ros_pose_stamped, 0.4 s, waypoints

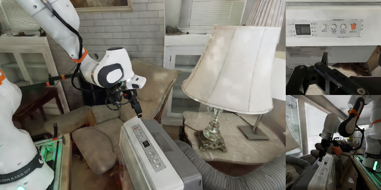R 471 118 378, 23 1 -97, 2 100 2, 83. Camera 260 -464 804, 35 82 -46, 91 -40 -2
pose: {position: {x: 0.4709, y: 0.1177, z: 0.3776}, orientation: {x: 0.012, y: 0.993, z: 0.006, w: 0.114}}
gripper: {position: 0.0833}

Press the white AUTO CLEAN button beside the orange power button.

pose: {position: {x: 0.4559, y: 0.1127, z: 0.3830}, orientation: {x: 0.006, y: 0.995, z: 0.002, w: 0.096}}
gripper: {position: 0.0837}
